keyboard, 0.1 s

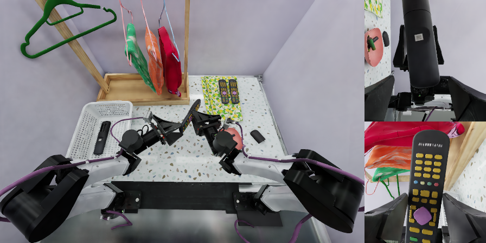R 59 518 307, -30 6 95, 2 100 -5, 51. L -12 511 235, 82 0 58, -4 -100 5, 84. Camera 703, 0 88 47, 100 0 0

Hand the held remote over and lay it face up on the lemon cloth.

R> x41 L> a12 r3 s7 j1 x1
